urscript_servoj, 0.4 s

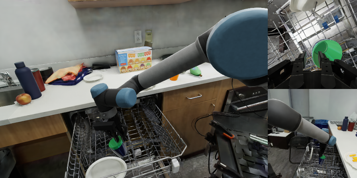R joints -185 -34 66 -111 -93 -105, 739 60 -158, -21 -4 -98, 96 19 -21, 28. Camera 444 457 366, 39 -80 -45, -91 -41 -7
servoj([-3.2234, -0.5864, 1.1553, -1.9343, -1.6269, -1.8373])
rq_move(172)

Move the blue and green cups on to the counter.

servoj([-3.2256, -0.5667, 1.1840, -1.9815, -1.6270, -1.8387])
